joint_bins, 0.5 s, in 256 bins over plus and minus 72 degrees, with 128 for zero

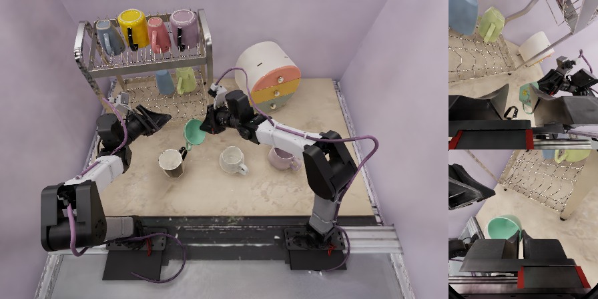R joints 38 109 77 4 -21 19, 375 83 160, 42 79 -44, 67 -60 -44, 6. L joints 7 77 34 35 39 -42, 381 222 200, 84 -53 -13, -28 -62 73, 48. Camera -114 10 858, 49 -1 -87, 0 -100 1

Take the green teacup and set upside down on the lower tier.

128 128 118 155 127 139 0 129 116 125 123 134 113 138
